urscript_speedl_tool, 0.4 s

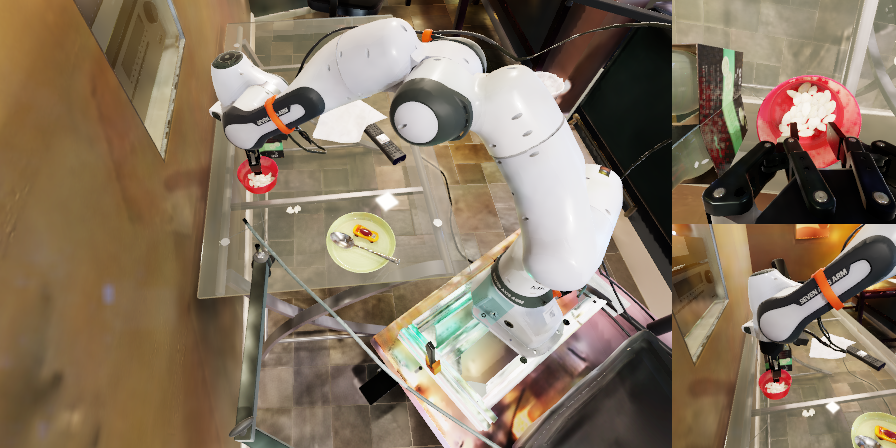R -227 824 705, 1 100 1, 21 1 -98, 35. Camera 898, 0 85 53, 100 0 0

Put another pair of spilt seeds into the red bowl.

speedl(in_tool([-0.001, 0.000, 0.003, 0.00, 0.00, 0.00]), a=5)
rq_move(152)
